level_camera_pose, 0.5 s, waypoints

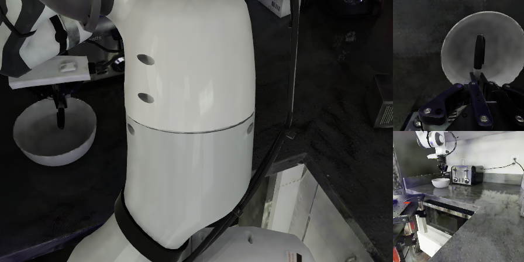R -276 750 758, -1 100 5, -98 0 -18, 11. Camera 863, 0 74 67, 100 0 0
R431688440499600505402500482011

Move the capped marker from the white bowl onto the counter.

R484683444500600503401500513000
